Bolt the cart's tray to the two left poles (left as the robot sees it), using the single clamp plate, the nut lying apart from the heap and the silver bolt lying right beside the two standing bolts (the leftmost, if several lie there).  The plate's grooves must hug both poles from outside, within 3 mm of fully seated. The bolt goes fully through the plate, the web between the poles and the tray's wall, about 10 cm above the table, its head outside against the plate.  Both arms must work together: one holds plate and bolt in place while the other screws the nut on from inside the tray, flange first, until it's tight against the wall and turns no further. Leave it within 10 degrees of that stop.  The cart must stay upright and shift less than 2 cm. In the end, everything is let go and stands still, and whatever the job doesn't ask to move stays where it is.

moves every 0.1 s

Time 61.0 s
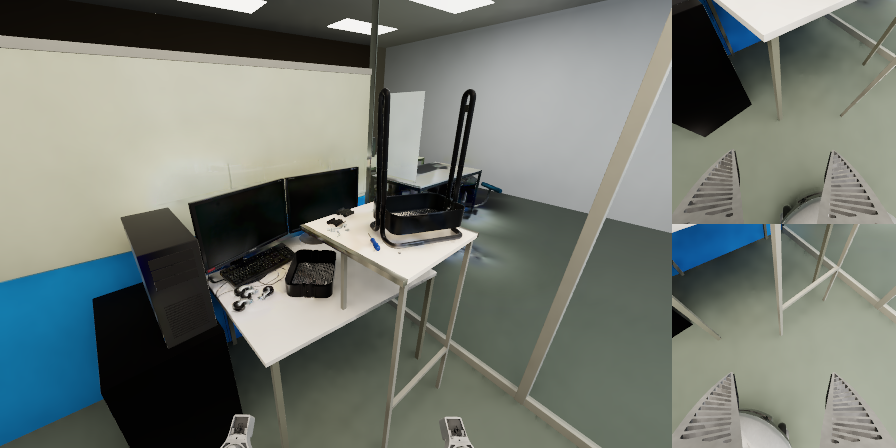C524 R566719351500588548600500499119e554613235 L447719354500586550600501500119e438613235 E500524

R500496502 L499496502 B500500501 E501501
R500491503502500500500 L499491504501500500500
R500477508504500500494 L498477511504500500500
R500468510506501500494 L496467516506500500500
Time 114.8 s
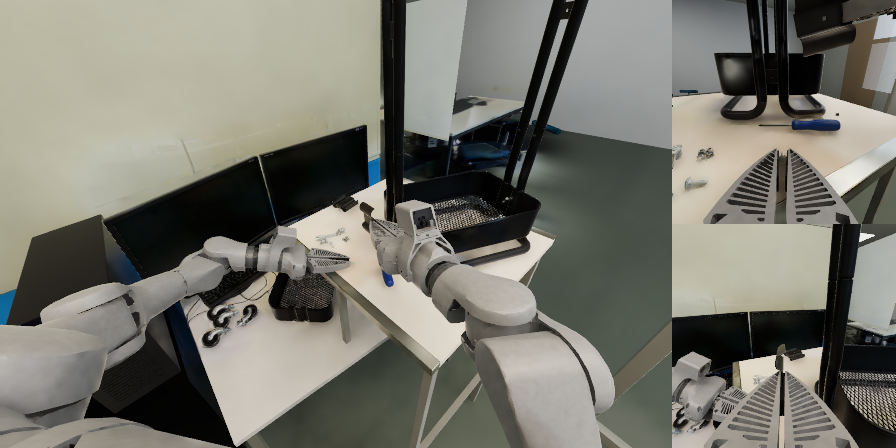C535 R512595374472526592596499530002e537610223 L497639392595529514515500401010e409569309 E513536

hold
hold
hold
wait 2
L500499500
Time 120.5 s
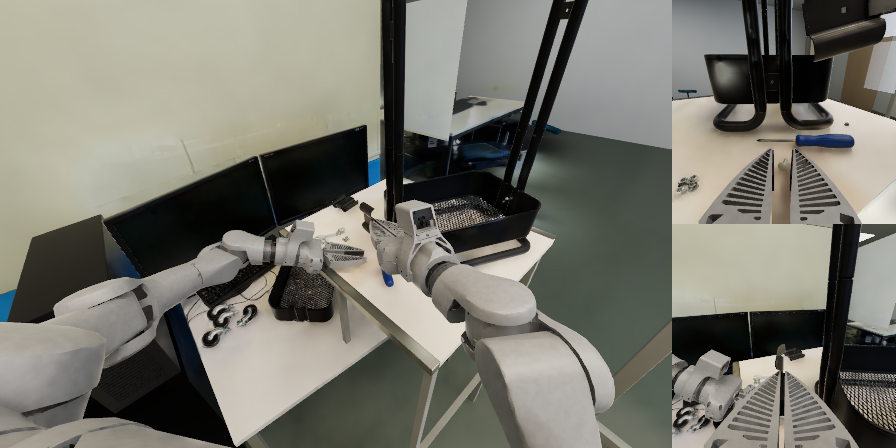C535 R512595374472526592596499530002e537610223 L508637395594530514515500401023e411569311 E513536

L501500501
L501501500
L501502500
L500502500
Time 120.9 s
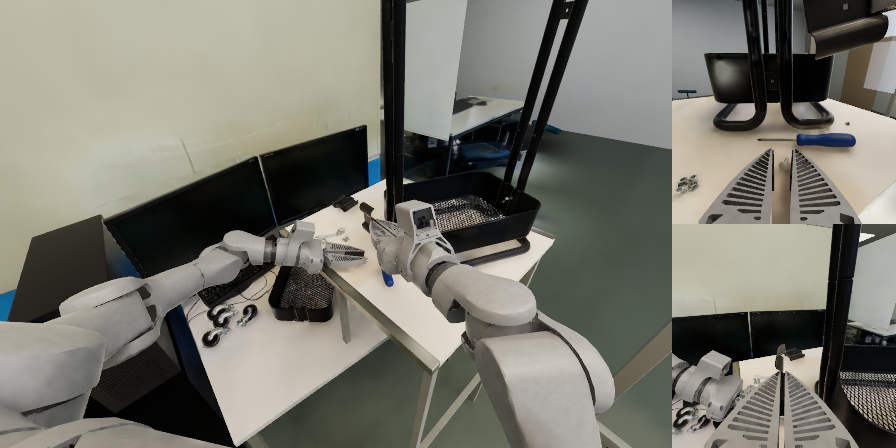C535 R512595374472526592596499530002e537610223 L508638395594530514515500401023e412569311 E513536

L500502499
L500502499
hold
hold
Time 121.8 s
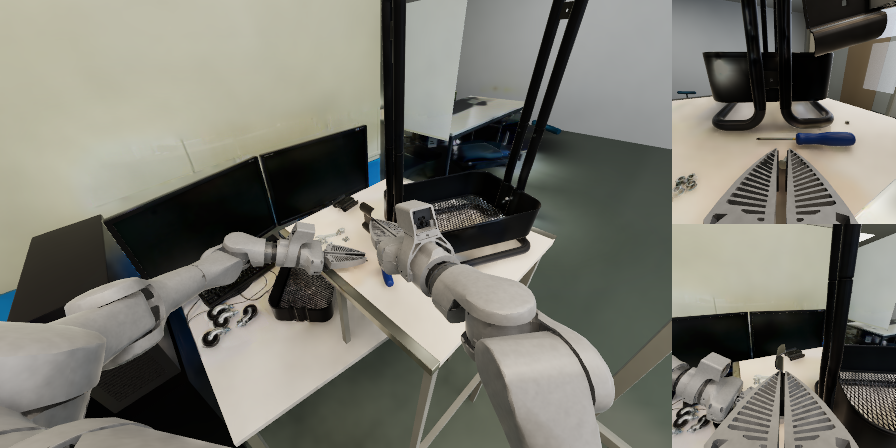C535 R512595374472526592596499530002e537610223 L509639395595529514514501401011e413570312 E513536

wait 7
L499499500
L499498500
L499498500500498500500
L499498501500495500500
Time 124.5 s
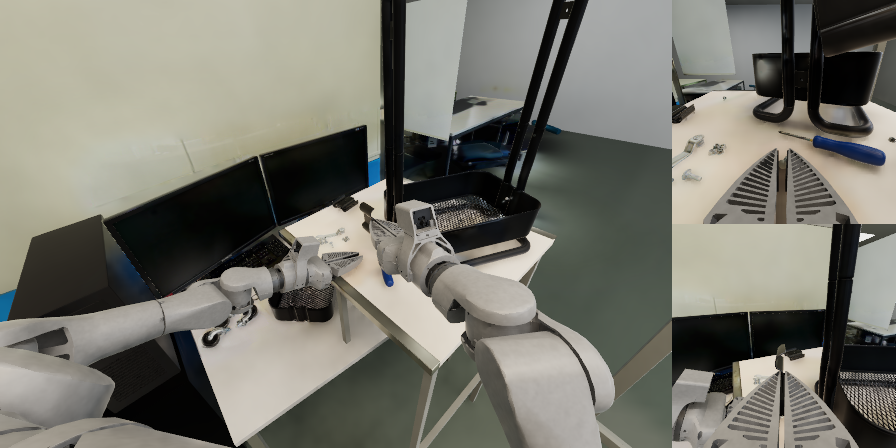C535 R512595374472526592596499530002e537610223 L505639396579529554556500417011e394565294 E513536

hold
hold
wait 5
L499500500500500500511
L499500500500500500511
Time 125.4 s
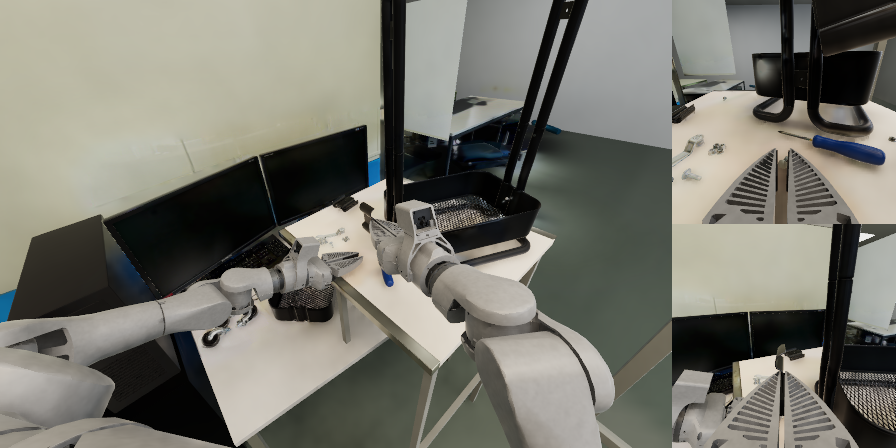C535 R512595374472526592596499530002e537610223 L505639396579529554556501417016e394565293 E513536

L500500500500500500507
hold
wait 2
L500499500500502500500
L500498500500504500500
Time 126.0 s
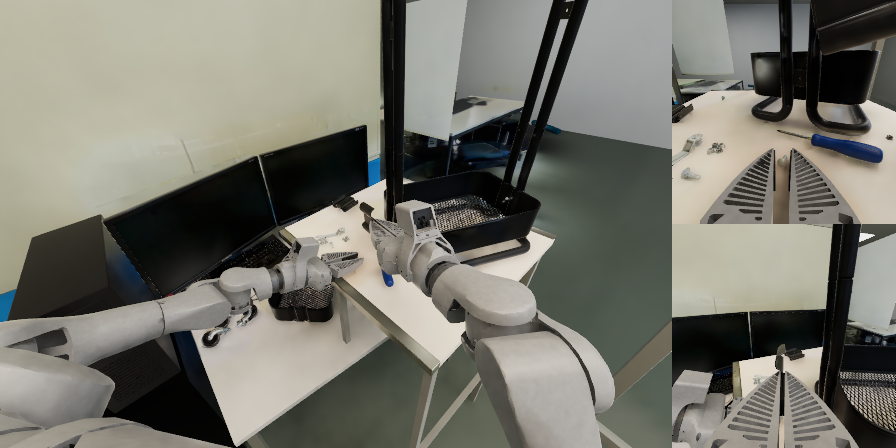C535 R512595374472526592596499530002e537610223 L505639396580529552555501416019e394565294 E513536

L499497501500507500500
L499496500500510499500
L498497501500511500500
L499498501501512500500
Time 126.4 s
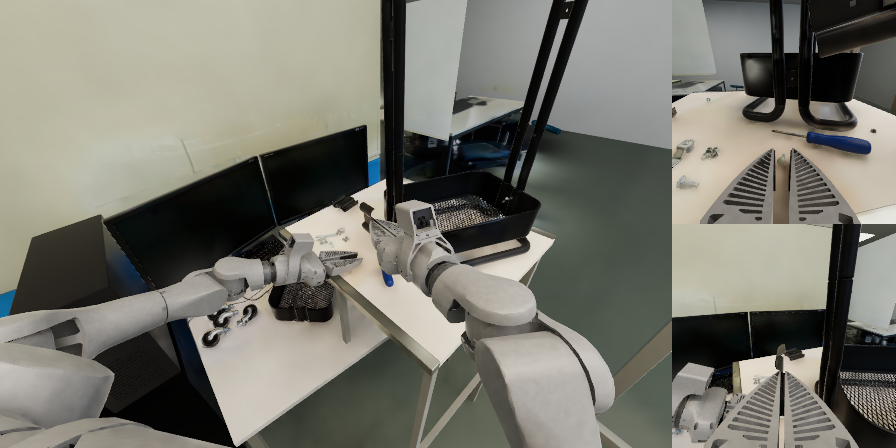C535 R512595374472526592596499530002e537610223 L504639395587530540542500409019e397565297 E513536

L499497501501512500500
L499497502500511499500
L500497503500509499500
L501498503501507500500
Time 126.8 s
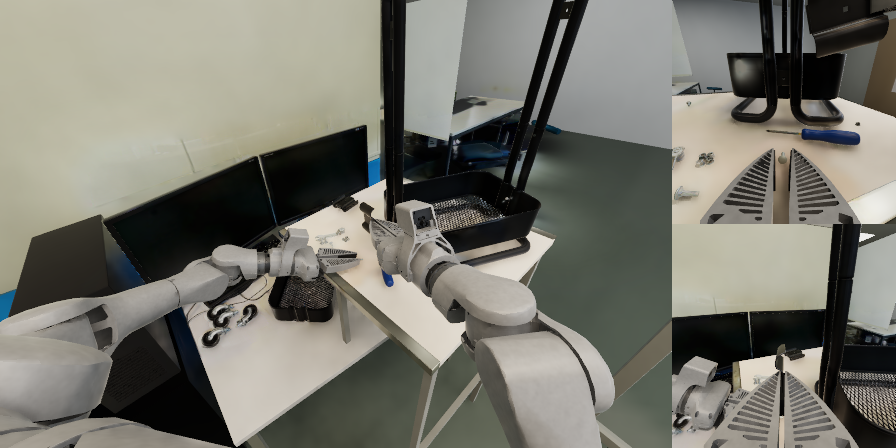C535 R512595374472526592596499530002e537610223 L503639395592529527529500404019e401568302 E513536

L501498501501504500500
L501498501
hold
hold
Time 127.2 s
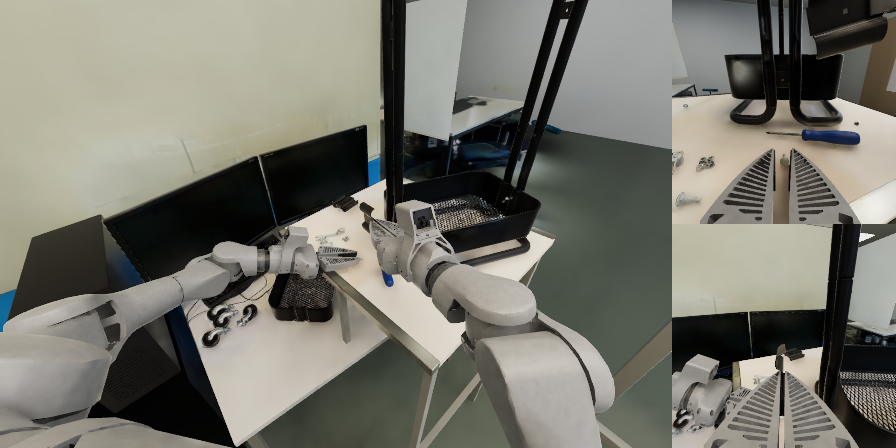C535 R512595374472526592596499530002e537610223 L503638395592529526527501404019e403568304 E513536

hold
hold
hold
L501500499
L502501498
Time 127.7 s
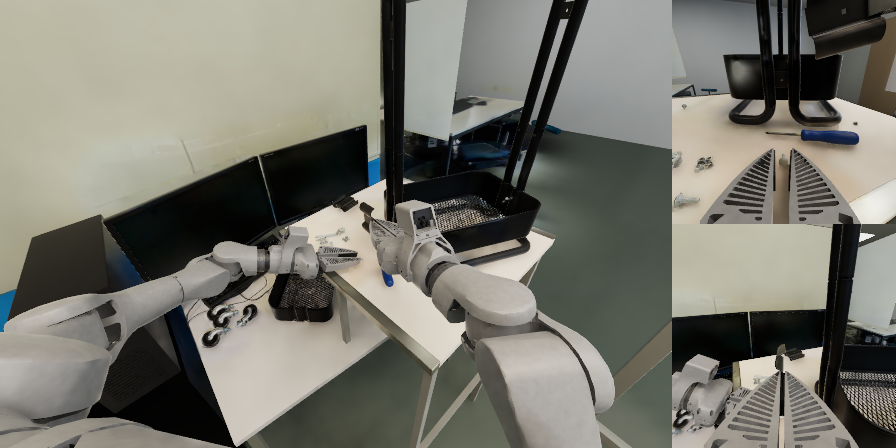C535 R512595374472526592596499530002e537610223 L504638395592529525526501404019e403568304 E513536

L502501498
hold
L499502500
L499503500
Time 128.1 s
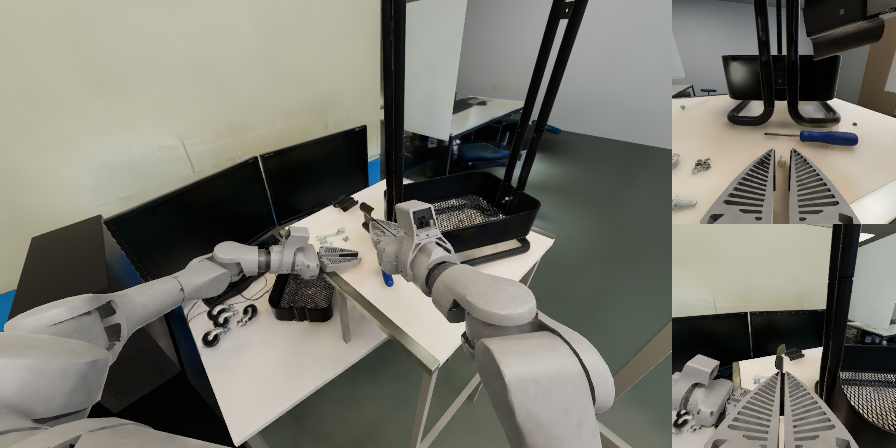C535 R512595374472526592596499530002e537610223 L504638395592529525526501403019e403568304 E513536

L499503500
L500502499
hold
hold
hold
hold
L500501500
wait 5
L500501500
L500502500
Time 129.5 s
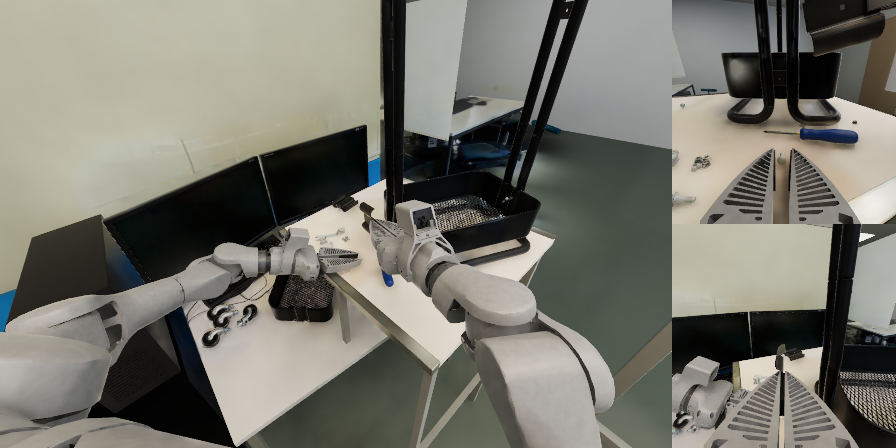C535 R512595374472526592596499530002e537610223 L504639394592529525526501404019e403569304 E513536

hold
hold
hold
hold
L500500500499500500488
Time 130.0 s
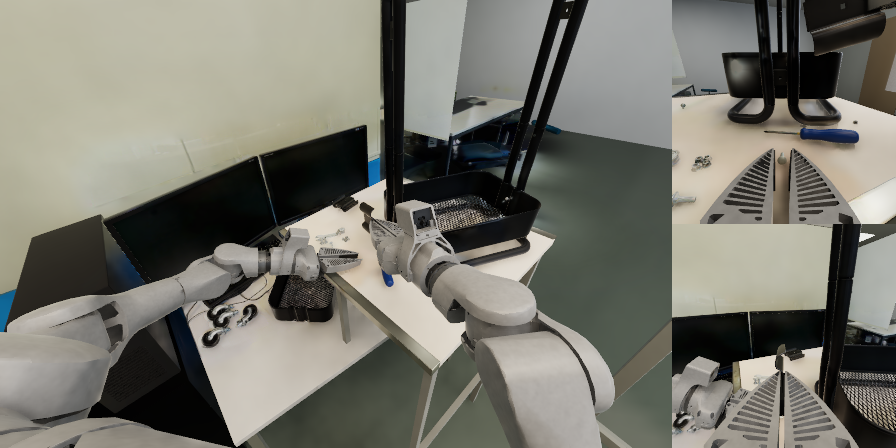C535 R512595374472526592596499530002e537610223 L504639394592529525526501404016e403569304 E513536

L500500500499500500488
hold
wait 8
L500499501
L500498501
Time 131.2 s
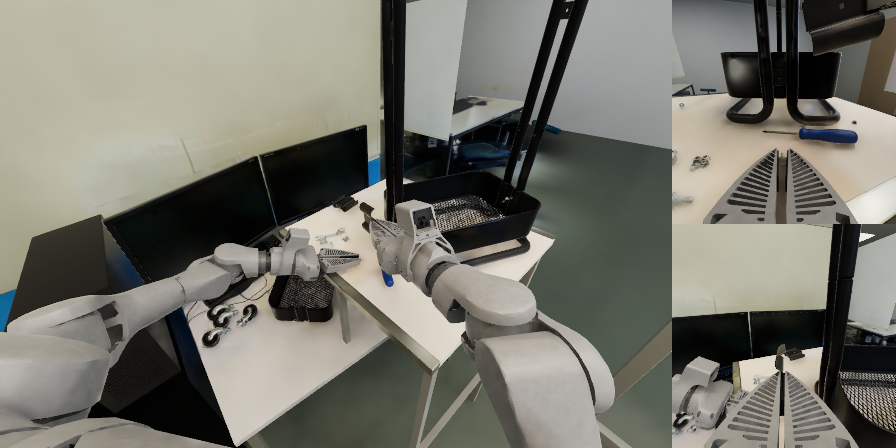C535 R512595374472526592595499530002e537610223 L504639394592529525526500403010e403569304 E513536

L499496501
L499495501
L499493502
L499491502
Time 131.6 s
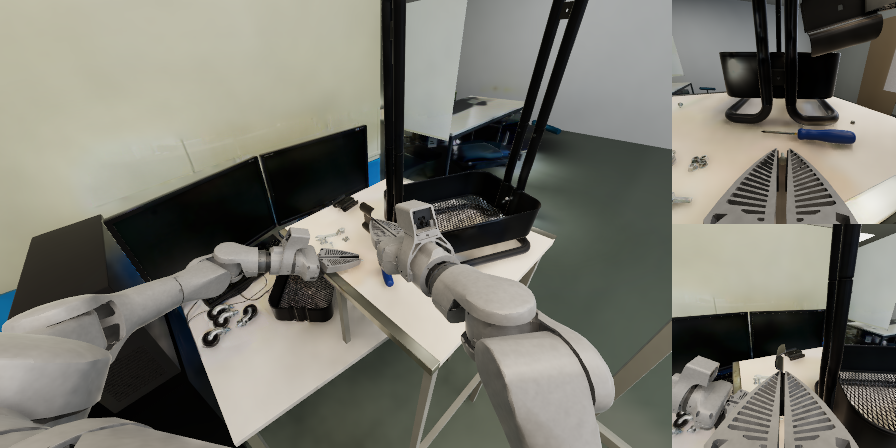C535 R512595374472526592595499530002e537610223 L504638394592530525526500403010e403568303 E513536

L499490503
L500492503
L500493503
L500494503
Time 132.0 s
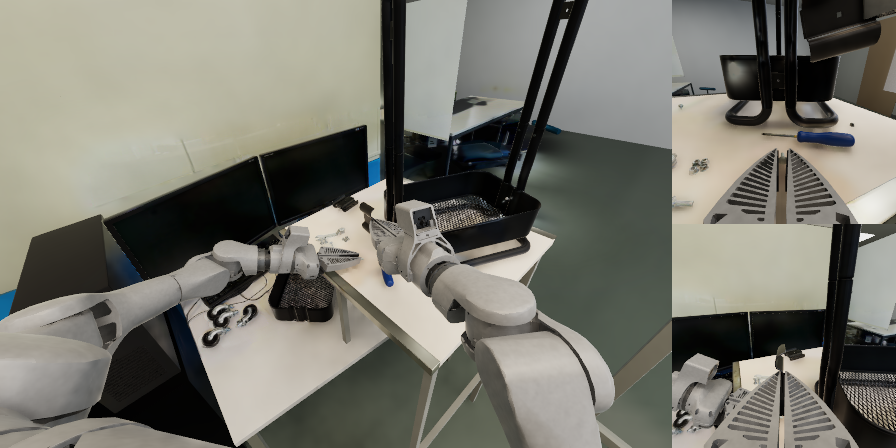C535 R512595374472526592595499530002e537610223 L504637393592530525526500403010e402567303 E513536

L499494503
L499495503
L500495503
L500497502
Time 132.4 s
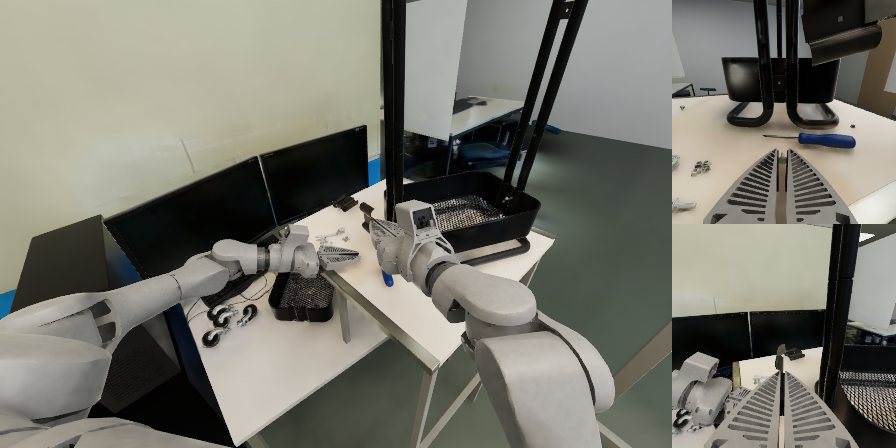C535 R512595374472526592595499530002e537610223 L504636394592529525526500403010e402567303 E513536

L500498501
hold
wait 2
L500497501
L499495501501500500500
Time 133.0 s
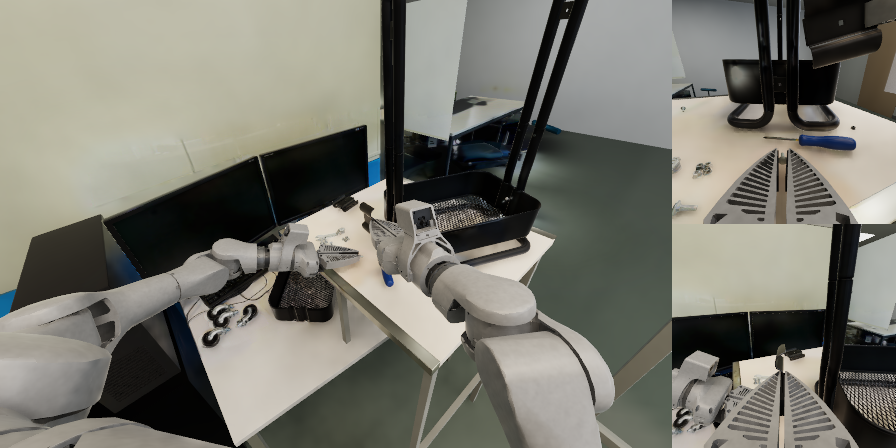C535 R512595374472526592595499530002e537610223 L504635394592529525526500404010e401566303 E513536

L498490501504500501500
L498486501506499502500
L496487500510498503500
L494489499514498504500
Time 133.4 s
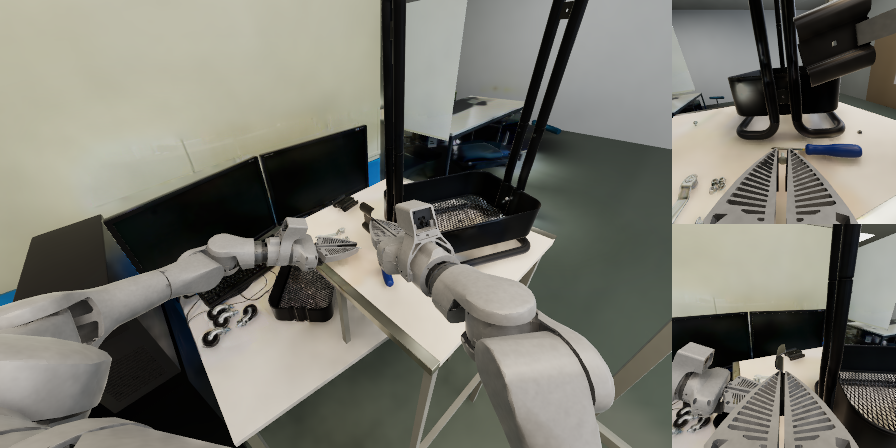C535 R512595374472526592595499530002e537610223 L503629396591528531529512405010e398563300 E513536

L493492498515497505500
L492494498516497505500
L492496497516497505500
L492497497516497504500
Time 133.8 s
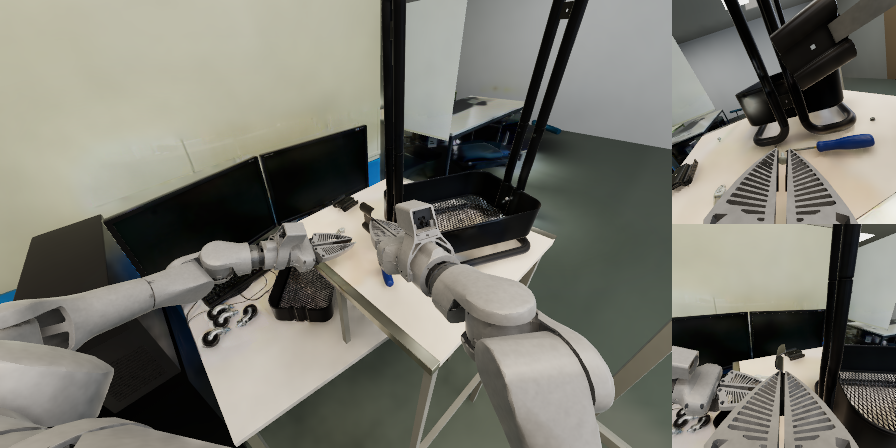C535 R512595374472526592595499530002e537610223 L500625398587525543532536413010e394560296 E513536

R498501502 L492496496516497504500
R496502503501499500499 L491495496517497505500
R490502508503496499499 L491494495517497505500e493502485
R486503511504494497499 L490494495517497504500e494504485
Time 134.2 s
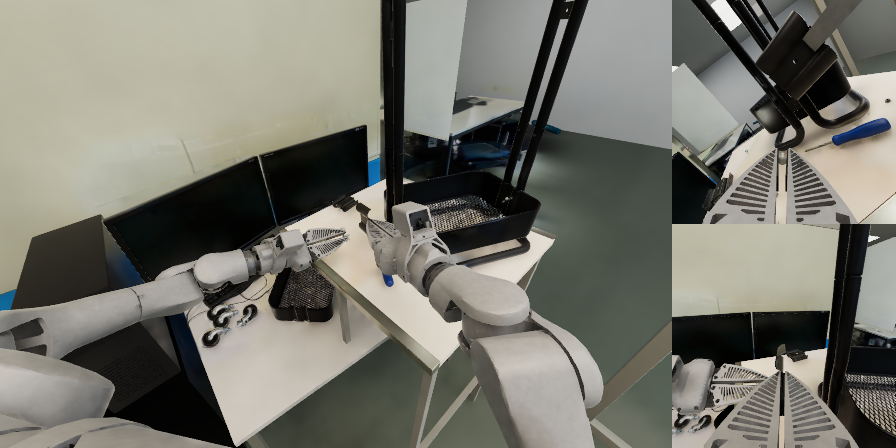C535 R509596376469524592594498533002e538610224 L495620399583518553534560428010e391560292 E513536

R479505516506492496499 L490502490515497504500
R474505520508490496499 L490498491515497504500
R473507522508489496499 L489493493516497504500
R474506522508489496499 L489494492516497505500
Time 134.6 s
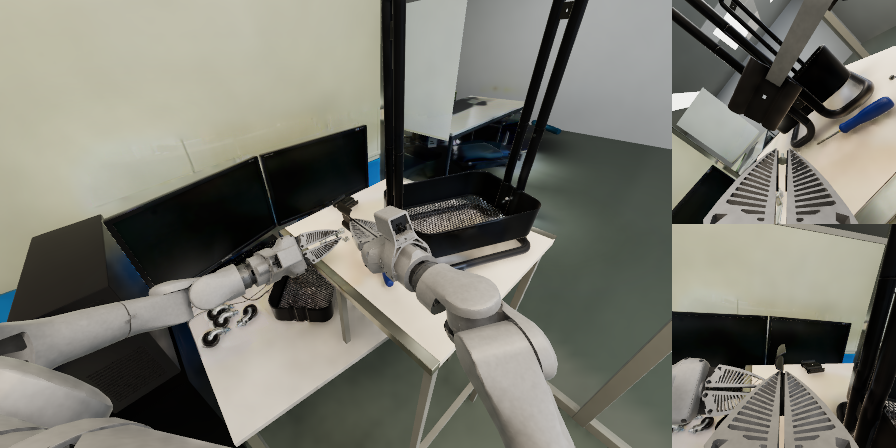C535 R499600384457518589589489545001e544612229 L491617397579508561533577446010e389560288 E513536

R475505521508489496499 L488493491516497505500
R476504520508489496499 L487495492516497504500e497508486
R482503516507491496499 L486495492516497504500e497512485
R488502511505494497499 L486502489514496504500
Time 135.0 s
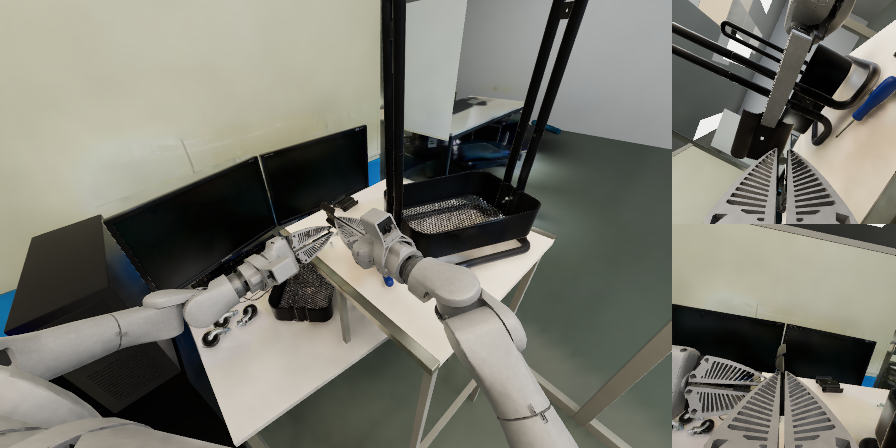C535 R490602390446512583581480555002e549613237 L485611395576496565531590470010e388561284 E513536

R492501507503496499499 L485499489515497504500
R494499505502497499499 L485495490516497504500
R497498504 L484494492516497504500
R498497503502499500499 L485494491516497504500e500513487
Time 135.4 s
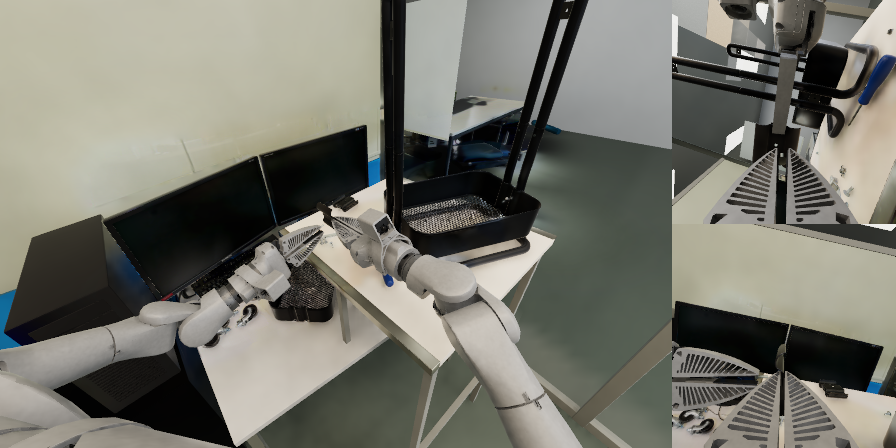C535 R489603392444511582579478557002e551613240 L479606392574484566526596495010e388563281 E513536

R498497502 L492495496512497503500e501516488
R499498501 L499503497506498501500
R500497501 L504501501503499501500
R500497501 L505499504
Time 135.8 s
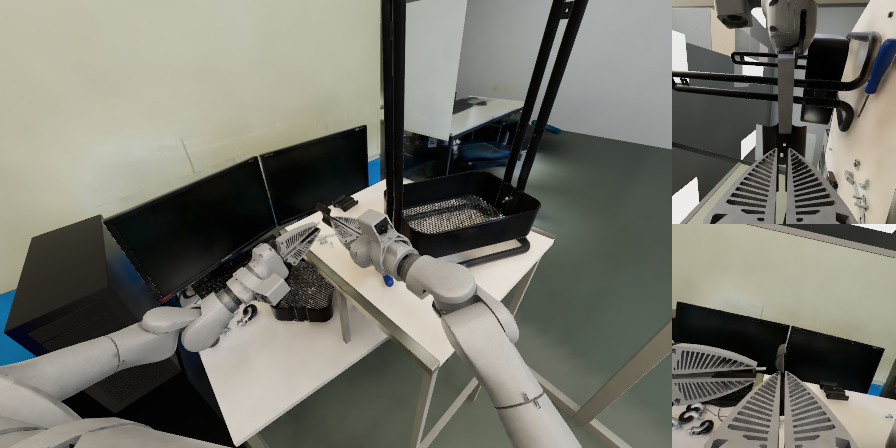C535 R488603392443510582578477558002e551613240 L479604392572479566524597505010e388567279 E513536

R500497501 L506500503
L505501502e502510496
L504502501e502510495
L503506498
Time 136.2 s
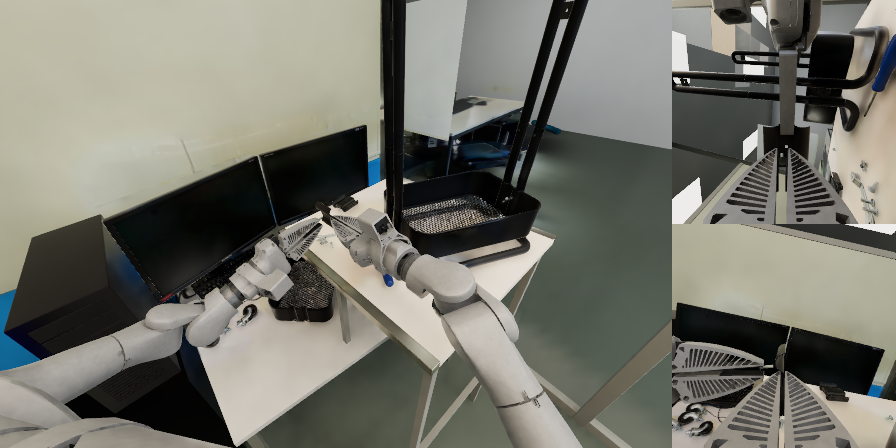C535 R488602392443510582578477558002e551613241 L480603394572478566524597506010e389569278 E513536

L503506497
L502504498
L501505498
L501504497
L502504497
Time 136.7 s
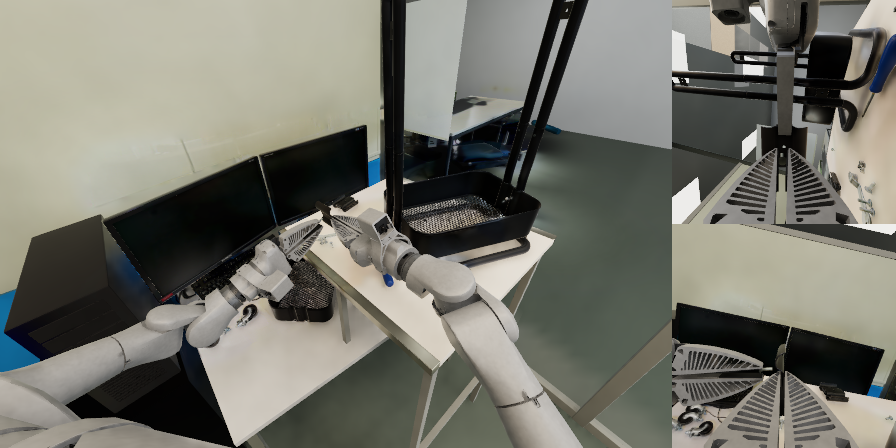C535 R488602392443510582578477558002e551613241 L480603393572479566524597505010e389569278 E513536

L502503498
L501502499
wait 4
L501500500
L502500501
L503499501
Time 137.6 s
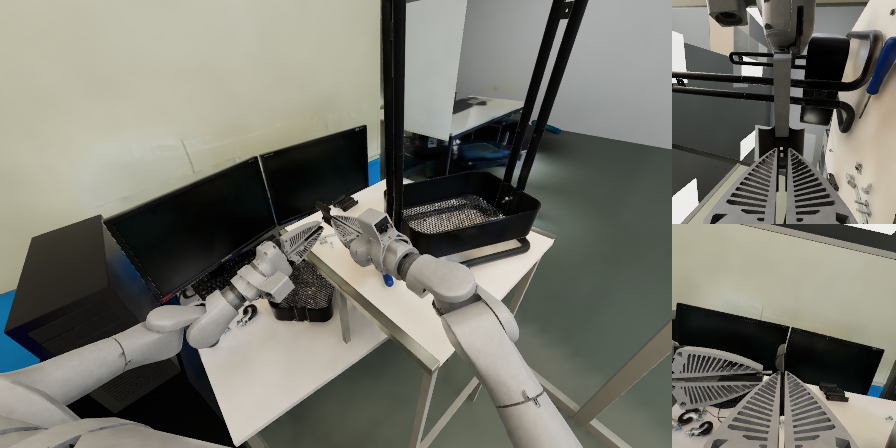C535 R488602392443510582578477558002e551613241 L481604393572479566524597504010e389570278 E513536

L503498502
L502498502
L502498502
L503498502
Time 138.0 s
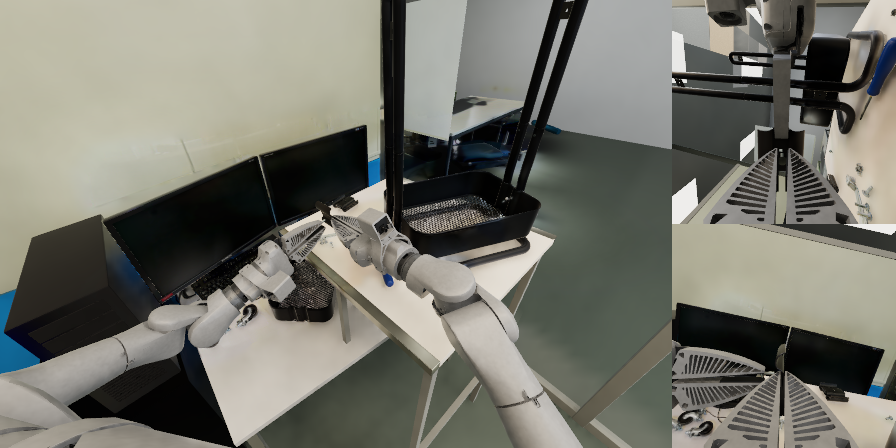C535 R488602392443510582578477558002e551613241 L482604393572479566524597504010e389570278 E513536

L503498502
L502498502
L502498503
L502498502
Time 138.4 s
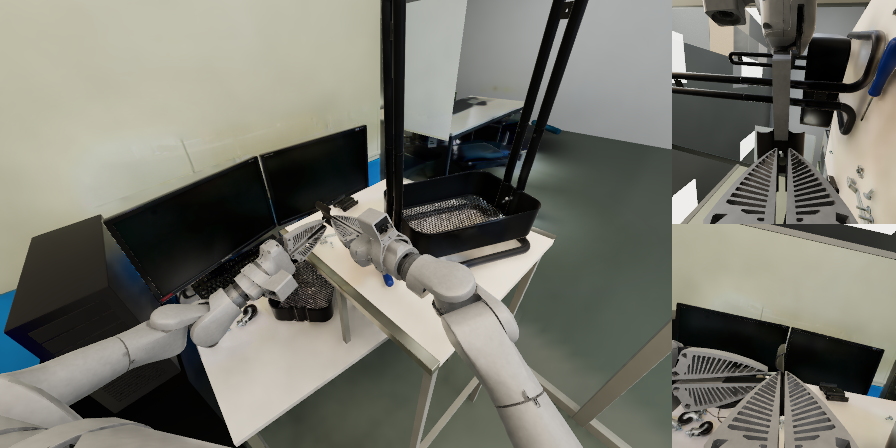C535 R488602392443510582578477558002e551613241 L483604394572479566524597504010e389571278 E513536

L502497502
L502498503
L501498503
L500498502
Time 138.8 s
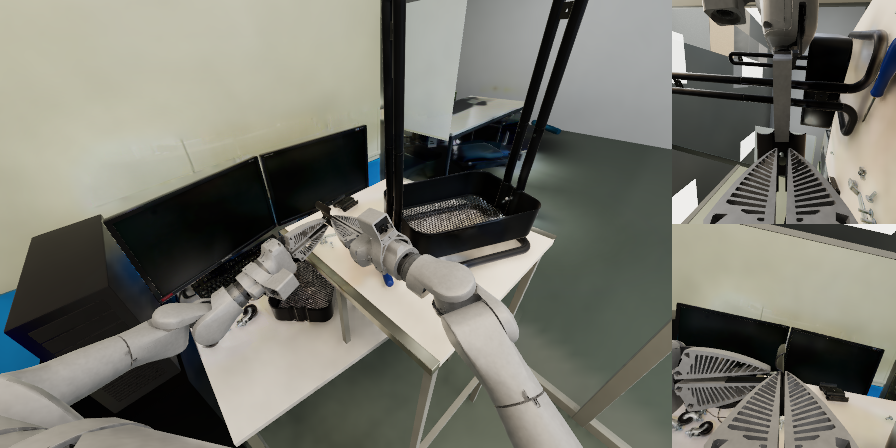C535 R488602392443510582578477558002e551613241 L483603394572479566524597504010e389571278 E513536

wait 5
L499499501
L499498502
L499499502
L500499501
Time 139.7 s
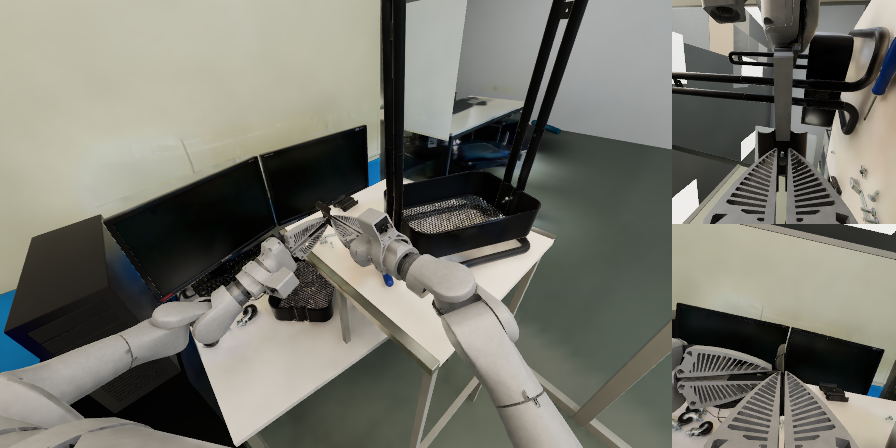C535 R488602392443510582578477558002e551613241 L483603395572479566524597505010e389571278 E513536

hold
L501499500
L500499501
L500499502
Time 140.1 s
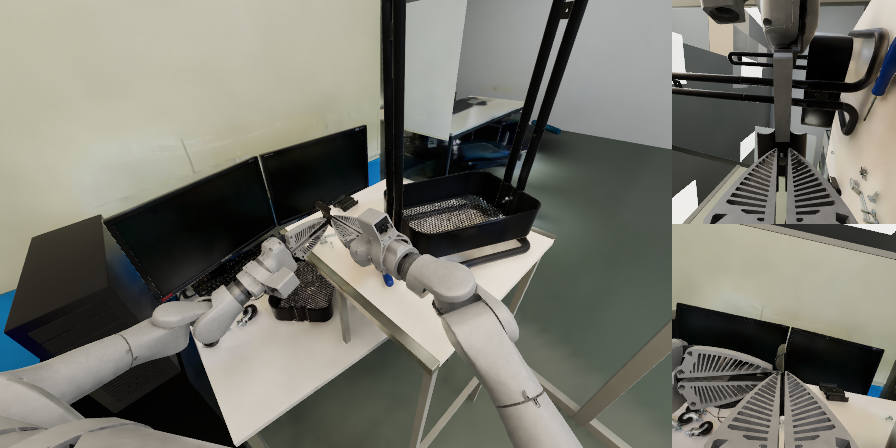C535 R488602392443510582578477558002e551613241 L484603395572479566524597505010e389571278 E513536

hold
L500500501
L500501501
L501501501
hold
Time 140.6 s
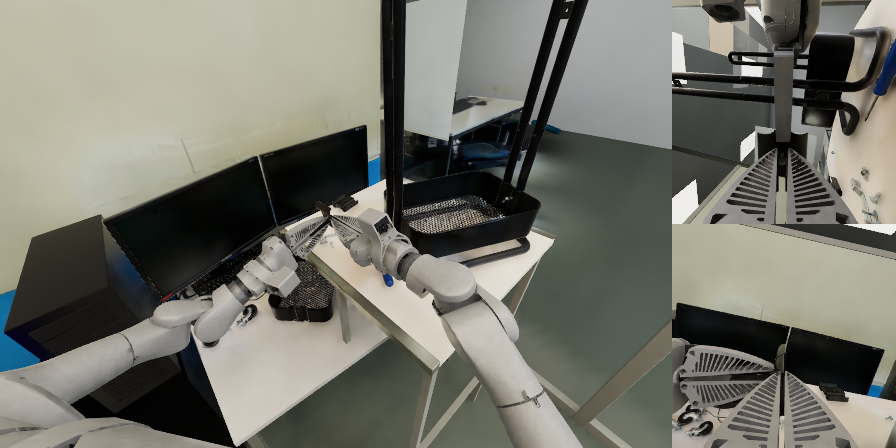C535 R488602392443510582578477558002e551613241 L484603395572479566524597505010e390571279 E513536

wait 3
L500499501
L501499502
L502499502
L502499501
L502500501
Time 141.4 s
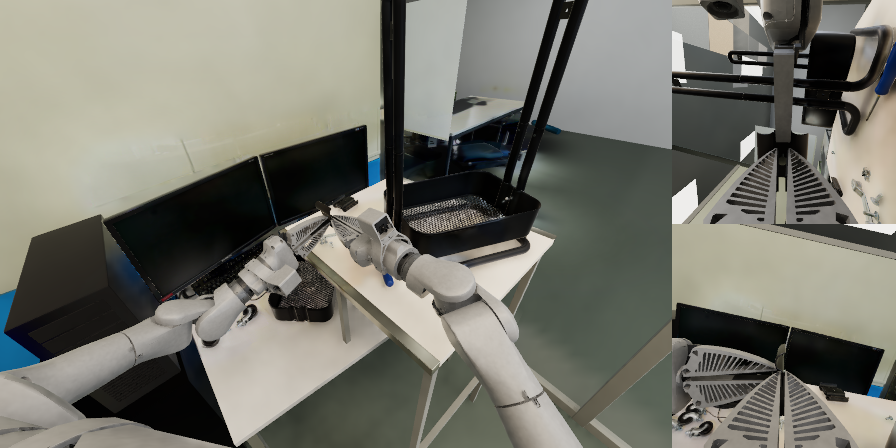C535 R488602392443510582578477558002e551613241 L485603396572479566524597505010e390571279 E513536

L502499501
L502499501
L502499501
L502499501
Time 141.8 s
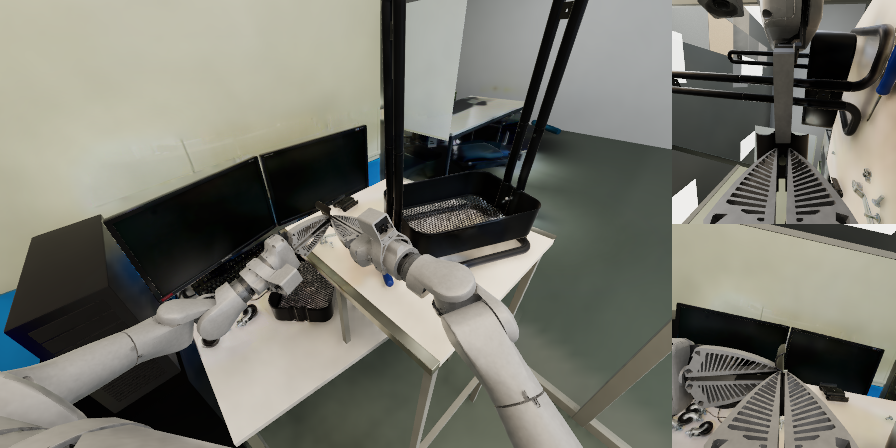C535 R488602392443510582578477558002e551613241 L485602396572479566524597505010e390572279 E513536

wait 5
L501500500
hold
hold
hold
hold
L501500501
hold
hold
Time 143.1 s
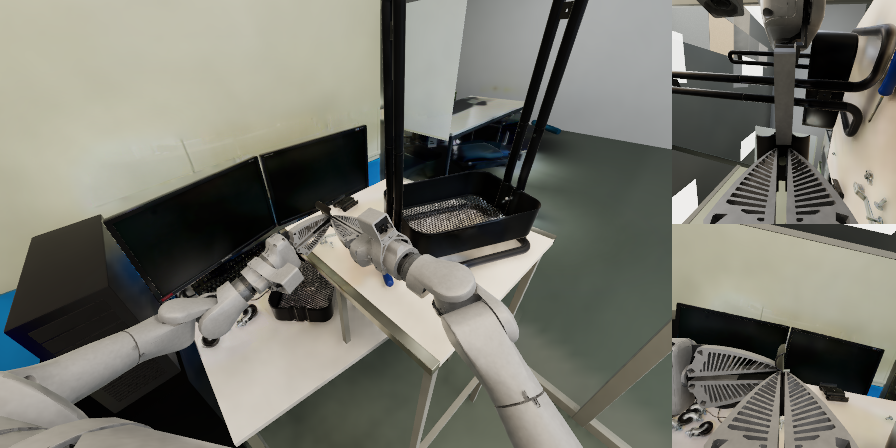C535 R488602392443510582578477558002e551613241 L486602397572479566524597505010e390572279 E513536

hold
hold
hold
L501500501
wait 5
R499500500500500500514
R499500500500500500511
